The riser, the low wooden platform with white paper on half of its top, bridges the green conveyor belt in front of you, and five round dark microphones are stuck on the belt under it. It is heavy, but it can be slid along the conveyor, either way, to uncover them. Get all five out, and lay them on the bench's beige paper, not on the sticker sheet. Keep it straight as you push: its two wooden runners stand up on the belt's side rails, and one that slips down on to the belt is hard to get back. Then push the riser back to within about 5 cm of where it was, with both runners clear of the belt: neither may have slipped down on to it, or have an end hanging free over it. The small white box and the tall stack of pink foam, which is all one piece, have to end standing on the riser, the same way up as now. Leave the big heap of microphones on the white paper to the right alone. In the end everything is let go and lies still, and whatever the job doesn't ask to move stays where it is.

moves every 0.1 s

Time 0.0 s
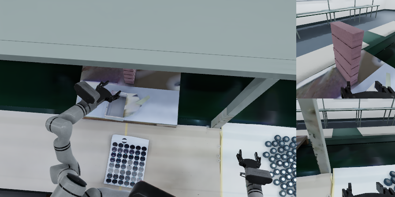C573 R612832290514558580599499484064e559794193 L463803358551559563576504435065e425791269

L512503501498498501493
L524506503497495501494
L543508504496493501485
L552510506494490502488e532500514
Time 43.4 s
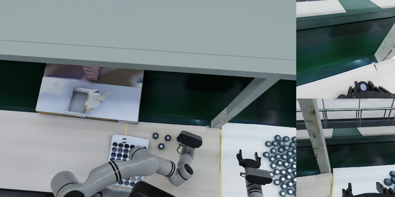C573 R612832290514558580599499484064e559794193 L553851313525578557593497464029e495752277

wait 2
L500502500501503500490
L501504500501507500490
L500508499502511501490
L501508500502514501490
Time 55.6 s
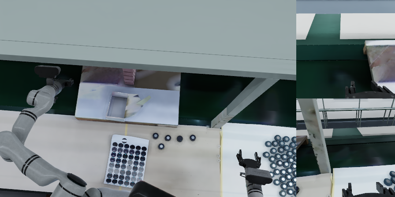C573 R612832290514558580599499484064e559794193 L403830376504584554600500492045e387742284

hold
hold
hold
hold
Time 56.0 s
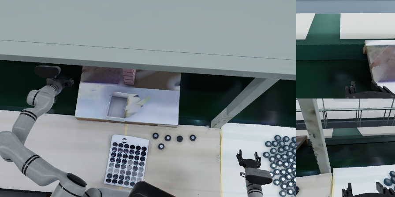C573 R612832290514558580599499484064e559794193 L403830376505584554600500492045e387742284

hold
hold
hold
hold
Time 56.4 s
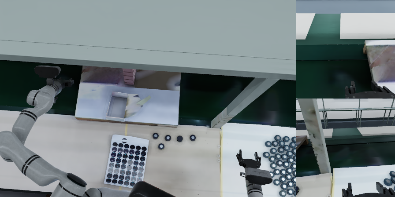C573 R612832290514558580599499484064e559794193 L403830376505584554600500492045e387742284

done
